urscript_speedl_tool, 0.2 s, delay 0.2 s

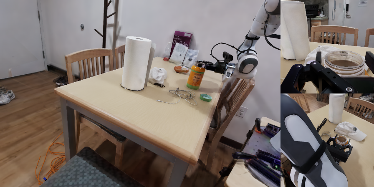R 419 236 1058, -98 0 21, 21 1 98, 78. Camera 408, 6 43 90, 99 -14 0

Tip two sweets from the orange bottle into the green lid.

speedl(in_tool([0.000, 0.000, 0.000, 0.00, 0.00, 0.00]), a=5)
rq_move(30)
